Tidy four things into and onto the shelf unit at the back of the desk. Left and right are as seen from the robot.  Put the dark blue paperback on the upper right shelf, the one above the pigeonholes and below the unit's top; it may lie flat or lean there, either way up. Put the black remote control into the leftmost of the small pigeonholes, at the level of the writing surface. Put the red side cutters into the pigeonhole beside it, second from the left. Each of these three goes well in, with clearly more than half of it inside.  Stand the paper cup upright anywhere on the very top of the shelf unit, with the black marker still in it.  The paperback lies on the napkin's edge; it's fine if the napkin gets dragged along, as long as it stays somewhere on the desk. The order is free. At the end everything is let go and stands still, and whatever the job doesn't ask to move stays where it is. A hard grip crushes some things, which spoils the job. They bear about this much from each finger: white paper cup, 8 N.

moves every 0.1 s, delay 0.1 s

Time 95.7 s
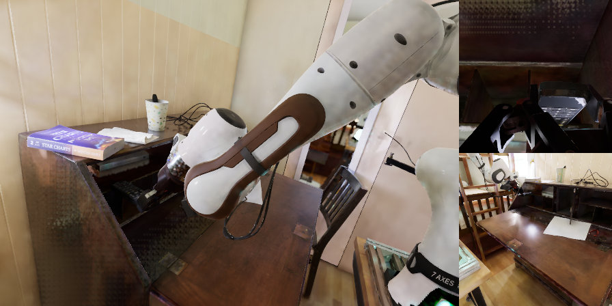C520 R460596380449583524459501409052e578480334

R519522503499490499490
R507531509500494500490
R498542511
R495539513
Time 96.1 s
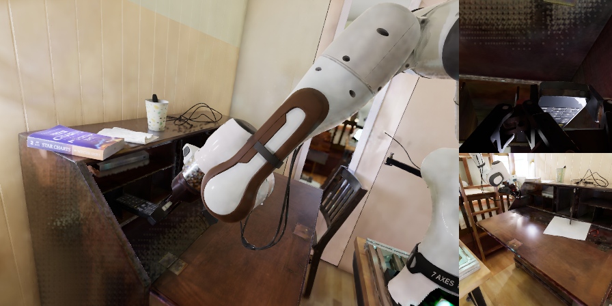C520 R467601377447583516471500404052e580477345

R483541518
R470541521500501502490
R458542524500501503490
R462536524500502503490
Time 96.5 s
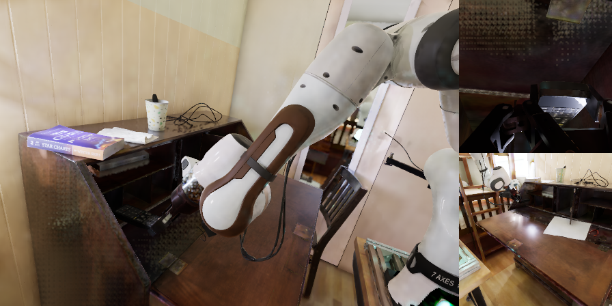C520 R466610377447584515473500404052e575482350

R457533528501503503490
R452529528501503503490
R445527528501502504490
R453524526501502503490
